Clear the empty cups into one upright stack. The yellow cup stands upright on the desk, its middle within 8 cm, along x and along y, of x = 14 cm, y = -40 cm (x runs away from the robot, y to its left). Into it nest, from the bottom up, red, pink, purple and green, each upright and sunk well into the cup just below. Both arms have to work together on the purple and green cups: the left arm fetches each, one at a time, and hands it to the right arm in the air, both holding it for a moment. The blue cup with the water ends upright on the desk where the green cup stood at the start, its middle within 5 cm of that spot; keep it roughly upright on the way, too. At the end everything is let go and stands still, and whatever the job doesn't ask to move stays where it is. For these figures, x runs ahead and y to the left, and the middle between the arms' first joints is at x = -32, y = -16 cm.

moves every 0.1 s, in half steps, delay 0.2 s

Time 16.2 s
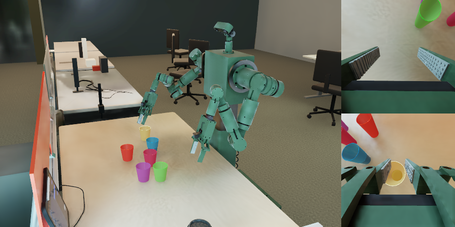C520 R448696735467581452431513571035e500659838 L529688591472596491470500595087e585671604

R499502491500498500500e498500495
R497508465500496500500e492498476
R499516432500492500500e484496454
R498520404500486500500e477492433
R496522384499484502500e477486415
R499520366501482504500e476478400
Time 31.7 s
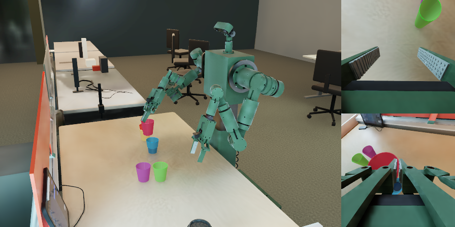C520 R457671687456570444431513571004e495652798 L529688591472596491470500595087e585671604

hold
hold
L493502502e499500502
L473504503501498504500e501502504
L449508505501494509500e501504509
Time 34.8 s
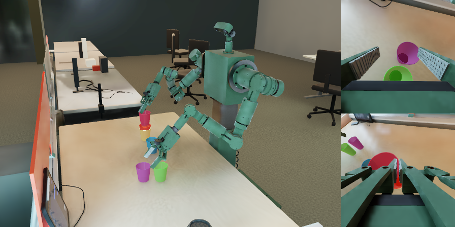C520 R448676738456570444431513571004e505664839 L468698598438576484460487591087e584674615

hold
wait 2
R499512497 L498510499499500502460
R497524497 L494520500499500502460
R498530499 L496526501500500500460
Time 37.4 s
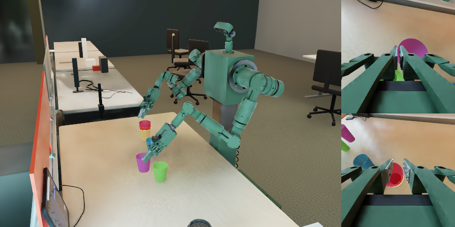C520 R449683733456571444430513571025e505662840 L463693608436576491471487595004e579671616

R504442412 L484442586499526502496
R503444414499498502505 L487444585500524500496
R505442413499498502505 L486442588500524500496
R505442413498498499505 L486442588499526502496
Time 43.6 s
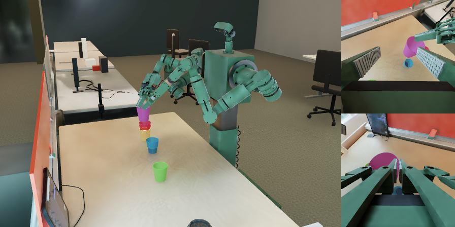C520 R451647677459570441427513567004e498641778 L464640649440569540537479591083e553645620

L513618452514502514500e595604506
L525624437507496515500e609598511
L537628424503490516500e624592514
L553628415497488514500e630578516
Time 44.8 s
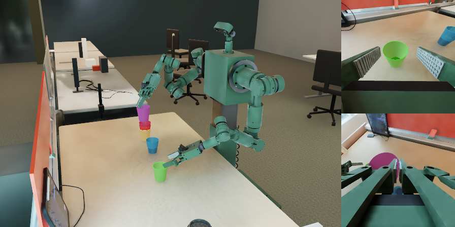C520 R451647677459570441427513567004e498641778 L493702605418553524527499596083e617684628

hold
hold
hold
hold
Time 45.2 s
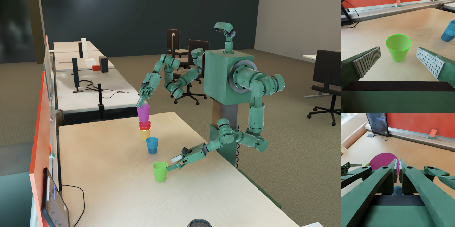C520 R451647677459570441427513567004e498643780 L494703604418553523526500596083e620684628

R496506511e499508510
R482524545497502497496e493530538
R466548590496504494496e492556578
R463566629496506494496e497572609
R472574658497508497496e509580637
R487572667500506500496e524572647
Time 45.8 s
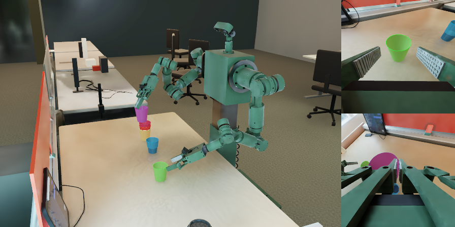C520 R446656695460569440429518568004e498652794 L494703604418553522526500596083e620684629

R503562666503504503496e535558648
R519552651505504504496e541542636
R524538617508502503496e537524606
R518522568e522510563
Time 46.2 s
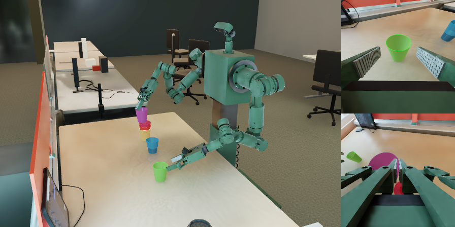C520 R446669730457569442431515571004e503664821 L494703604418553522526500596083e620684628

R506508525e510504525
R501502504
hold
hold
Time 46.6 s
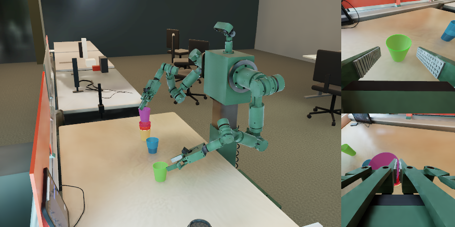C520 R449671738456570444431514571004e507667832 L494703604418553522526500596083e620684629

hold
R499508504499500502504 L493510502
R498516506 L486520504
R498520506 L485522505
R499520504e498490531 L485520505
R499522502e496488537 L483520505
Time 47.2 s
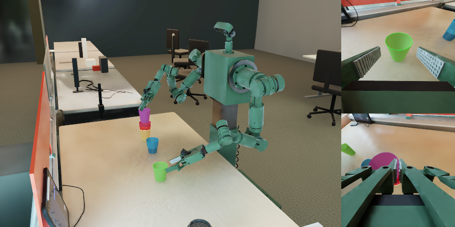C520 R448674739456570444431513571004e509667835 L492707604418553522526499597083e620684629

R499522504 L483518505
R499522502 L483518505
R500522500502500501500 L481520506
R500520500e499492521 L481518506
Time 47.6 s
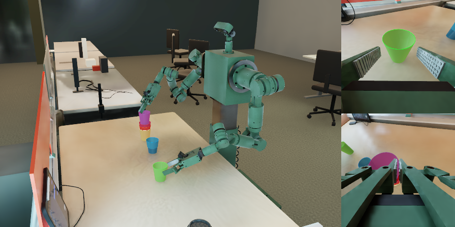C520 R448678739456570444431513571004e509667840 L489711605418553522526499597083e618684630

R500520500e497490527 L481518506
R499522504 L481516506
R501522503 L481516506
R502522501 L482516504497502501494
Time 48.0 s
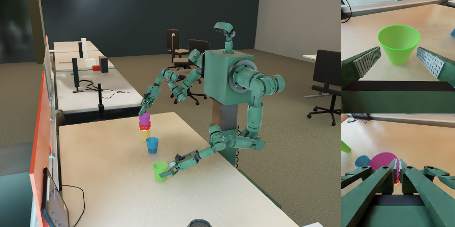C520 R448683739455570444431513571004e511666843 L485716607418553522526499597083e616684631

R500522500 L482516504497502501494
R499520502e498492518 L490508503500500500488
R499518502e495488520 L497500501500500500488
R499510502502500501522 L498500499500500500488
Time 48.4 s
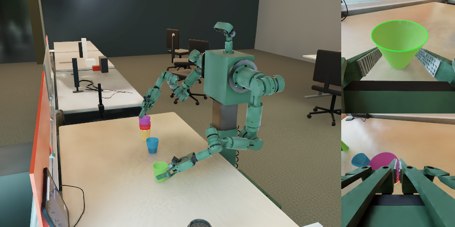C520 R448687739456570444431513571004e513667845 L482718607418553522527500596075e614684631

R500502500500500500522 L498500499500500500493
R500502500500500500517 L497500501500500500494
L499502502500500500494
R500482500 L499468502500500500504
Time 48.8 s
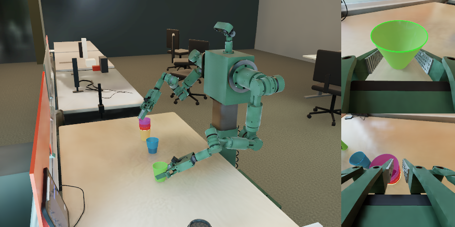C520 R448689739455570444430512571025e512666847 L481718607418553522527500596069e613684631

R500462500e471480498 L499436504
R502454482e462480482 L493422519499506502500
R504452470500498500500 L490420535500512500500
R512446441498496499506 L484426556500512500500
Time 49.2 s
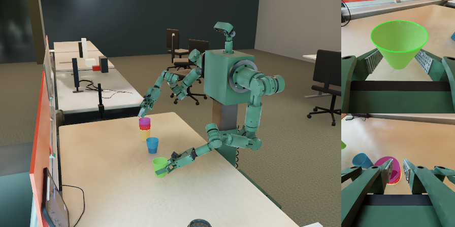C520 R448683738455571445431512571025e507663844 L481708610419553524529500596069e610683631

R516444419498498499506 L481432572499514502500
R521440410500498500508 L481436584499516502500
R522438408 L480440586499514502500
R520438407497496501505 L479440588500514500500
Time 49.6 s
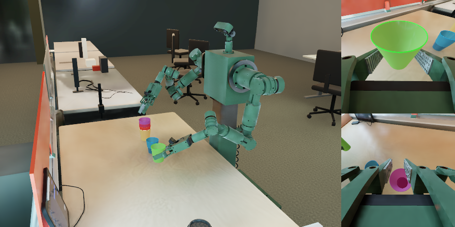C520 R452671723457571444430513570030e498658828 L478693625422553533539500592069e602682631

R520440407 L479440588500514500500
R521442410 L478440586501514503500
R523440411e498462393 L479442588501514503500
R521440410500496500500e508462393 L479440588500514500500
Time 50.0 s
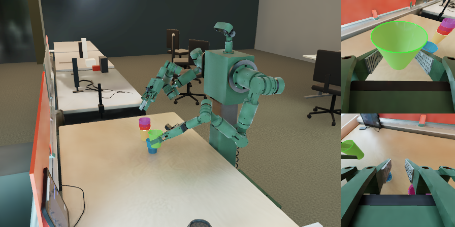C520 R456659704458570443429513569034e492650807 L474681644426553541548500587069e592679634

R525440407 L479440588500516500500
R519446416 L481444583499514502500
R519450422e525460418 L483448577499512502500
R516460438499498502500e532478428 L485458560500510500500
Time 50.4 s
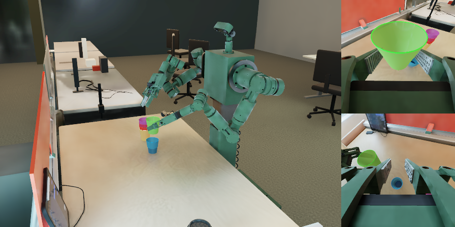C520 R460647685459570442428513568034e492641787 L470669663431553549558500582069e582674638

R515470452 L488468545500508500500
R505484479 L495484521
R502494494e508502490 L498496506e498500489
Re508506494 Le500502487
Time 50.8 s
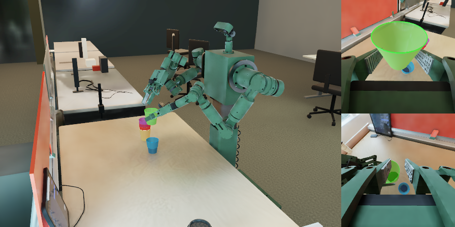C520 R463640675459570442427513567034e496635776 L468662673434553553562500578069e576670640

hold
hold
hold
L501478498
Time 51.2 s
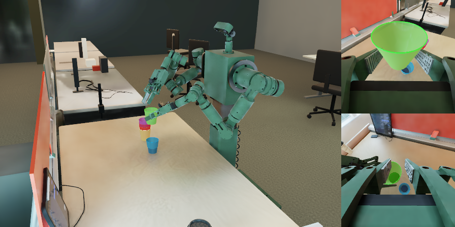C520 R463640675459570442427513567034e497635775 L468662673434553553562500578069e575669639

L501458496
L499456497
L499460497
L498468499e481488481
L500476500e486492478
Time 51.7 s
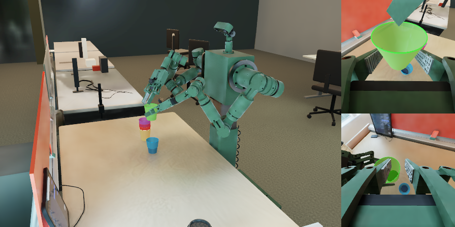C520 R463640675459570442427513567034e497635775 L468654672434553553562500578069e571667638

L501490498
hold
hold
hold
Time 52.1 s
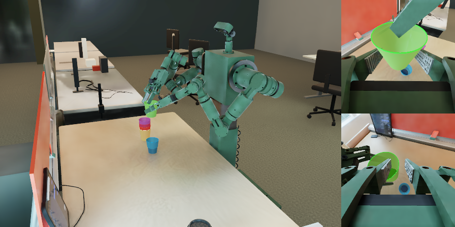C520 R463640675459570442427513567034e497635775 L468651672434553553562500578069e569665636

R500500500500500500465
R500500500500500500465
R500500500500500500477
R500500500500498500495e523514483
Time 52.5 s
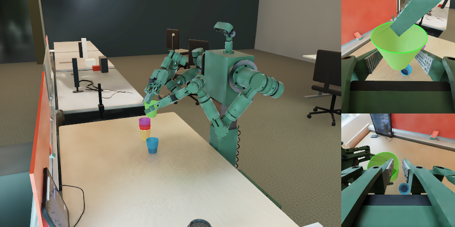C520 R463640675459570442427513567005e497636774 L468651672434553553562500578069e569665636

R500500500500498500495e526518480
R505500498500500500495
hold
R500502500
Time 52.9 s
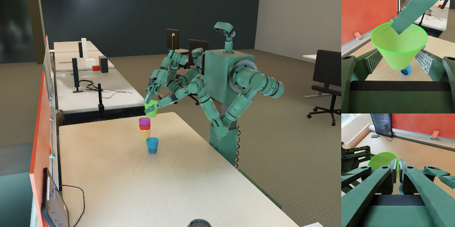C520 R463640675459570442427513567005e500637773 L468651672434553553562500578069e569665636

hold
Re514508490
Re512506489
hold
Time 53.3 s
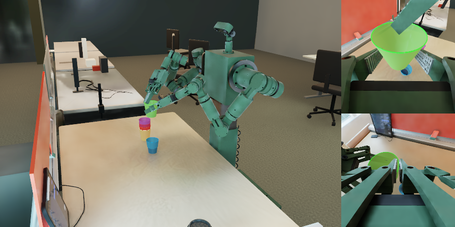C520 R463640675459570442427513567005e500637772 L468651672434553553562500578069e569665636

hold
L500500500500500500517
L500498500500500500517
L500498500500500500514
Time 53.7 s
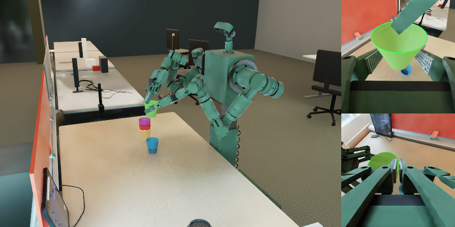C520 R463640675459570442427513567005e501638772 L468651672434553553562500578071e569665636

L500500500500500500506
L512490489
L526478480
L536468470
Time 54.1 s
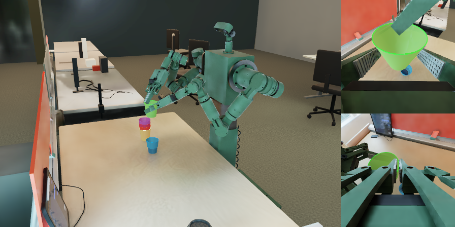C520 R463640675459570442427513567005e501638772 L469650671434553553563500578083e568665635

L542460464e488490474
L533466472e489490477
L522478480
L512490489
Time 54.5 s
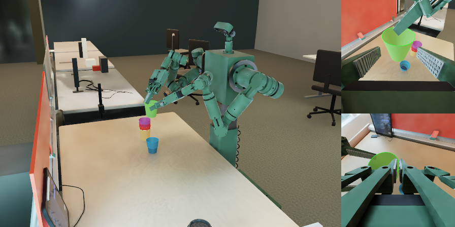C520 R463640675459570442427513567005e501638772 L477643665434553553563500578083e566663632

L501496496
hold
hold
L496512505e508506503
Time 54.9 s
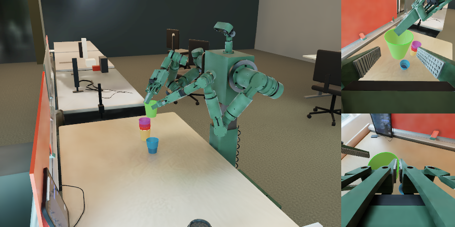C520 R463640675459570442427513567005e501638772 L479642664434553553563500578083e567664631

L486546516500504500500e526524505
L477594528501510498500e552542510
L475636536503512499500e573554515
L482666540503512499500e588558521
L495686543501510498500e596552521
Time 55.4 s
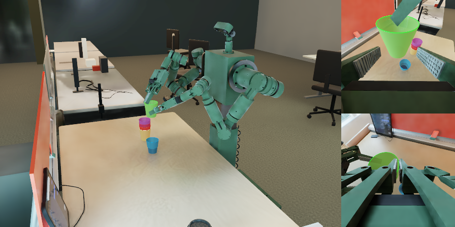C520 R463640675459570442427513567005e501638771 L473659669436552557567500574083e576670633

L513694541499506497500e600546523
L530680536e594536523
L535644527499502497500e574524518
L528590516e543512509
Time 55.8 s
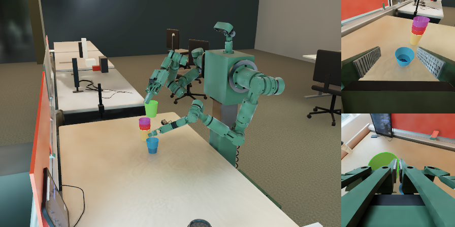C520 R463640675459570442427513567005e501638771 L474698677439552560570500571083e594679637

L511532506e514504503
L501506503
hold
hold
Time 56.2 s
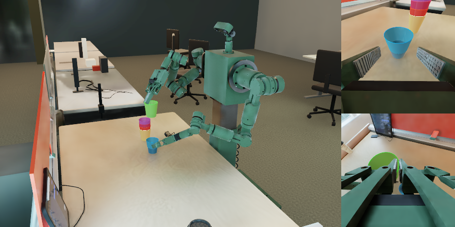C520 R463640675459570442427513567005e501639772 L478710680440553560571500570083e602682639

hold
R492506512499500497495e496508511
R471526545498500495495e486530540
R449548590496504494495e478558579
R439566629494506494495e481576612
R442578658496506494495e494584638
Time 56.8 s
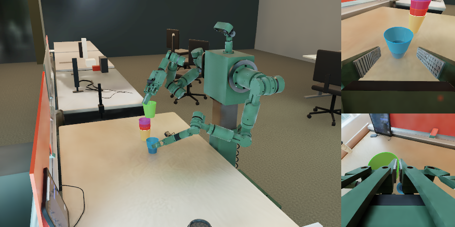C520 R457645685460570440428516567005e500645782 L478710680440553560571500570083e602682639

R455578675501506498495e508578651
R473570679503506503495e522566654
R491556662506504506495e532550643
R504540627506502506495e530530613
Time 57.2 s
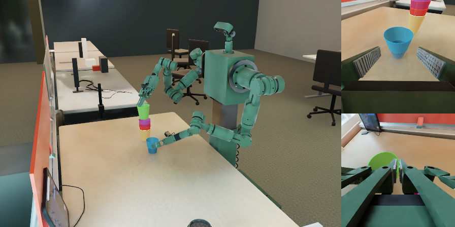C520 R448661721458569441431518570005e500660810 L478710680440553560571500570083e602682639

R506522572505500504495e520514564
R503508527e505502523
R501500504
hold
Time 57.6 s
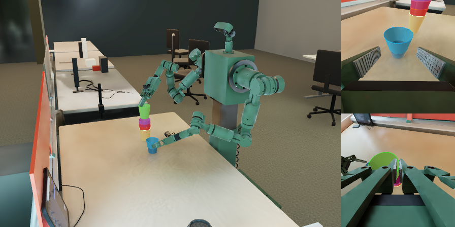C520 R449666738456570444430513571005e504666828 L478710680440553560571500570083e602682639

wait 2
R499510502500500500504 L494508506
R497520503 L488514511
R499524504 L487514512
R499526502501500498500e503496535 L486514516
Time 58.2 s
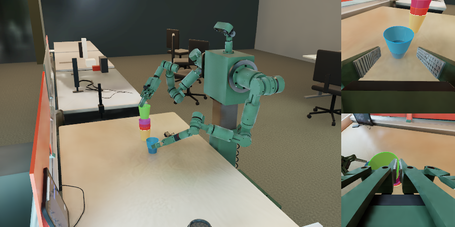C520 R448668739456570444430513570005e505666830 L476711681440553560571500570083e601682639

R500524500e497490537 L486514516
R499524504 L485512514
R501526503 L484512516
R501526503501500498500 L484512516
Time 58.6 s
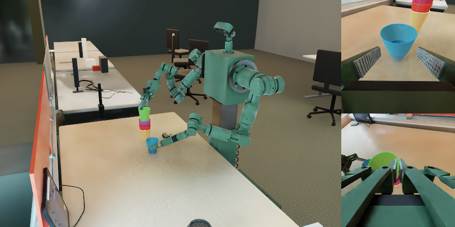C520 R448673739456570444430513570005e507666835 L473714684440553560571500570083e599681641

R500526500e501494526 L486512516
R500524500e500490530 L486512516
R499526504 L484510516500502500494
R499524502 L486508514500502500494
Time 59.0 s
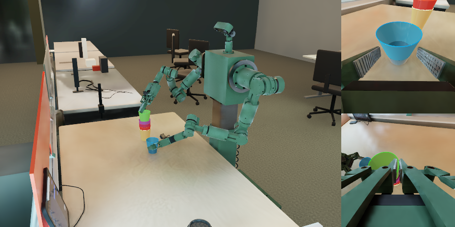C520 R448678739457570444430514570005e509667839 L470717687440553560571500570083e597680642

R502524501 L491504507500500500488
R502522501e503494520 L497502503500500500488
R500514500501500498521e495488521 L499502502500500500488
R499506504501502498521 L500500500500500500493
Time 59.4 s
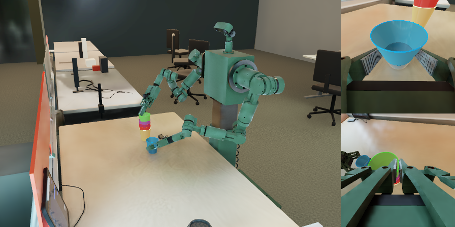C520 R448683739457571444430514570005e510667842 L468718689441553561572500570070e595679642

R499500502500500500517 L500500500500500500494
R500502500 L499500502500500500494
R501472503 L500482500500500500504
R502442507e463472497 L501462498
